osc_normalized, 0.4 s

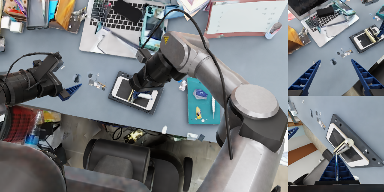R 255 -22 57, -46 51 -72, 27 -69 -67, 2. L 286 213 98, 46 -36 -81, -61 -79 0, 100. Camera 183 -169 863, 9 15 -98, 17 -98 -13

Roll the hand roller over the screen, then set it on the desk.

[0.007, 0.028, -0.002, 0.009, -0.001, 0.000, 1.00, 0.000, 0.000, 0.000, 0.000, 0.000, 0.000, -1.00]
